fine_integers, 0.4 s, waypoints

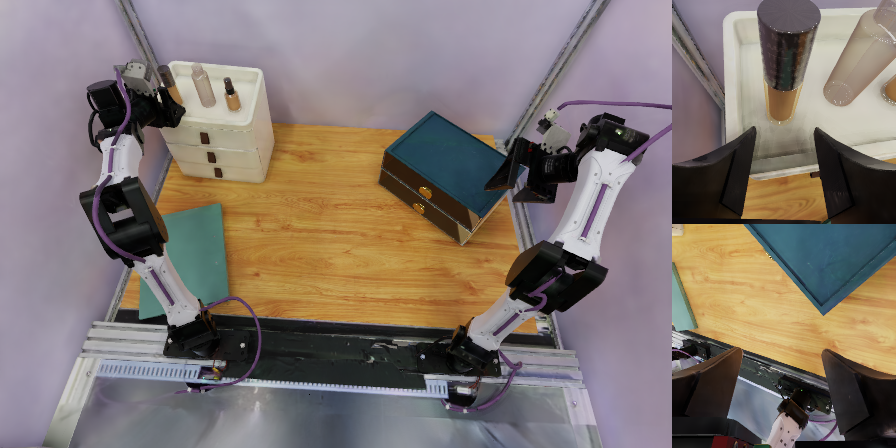R 313 -359 302, 45 45 -77, 6 -88 -48, 85. L 550 466 266, 94 -22 -25, -21 -98 6, 57. Camera -182 6 949, 51 1 -86, 5 -100 3
31305,-35909,30197,-25671,812,-6294,8540,55023,46555,26645,23412,-1898,18070,5699

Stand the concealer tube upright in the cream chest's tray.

31304,-35920,30196,-25671,814,-6278,8506,48535,46632,30992,23551,-1860,19080,5700
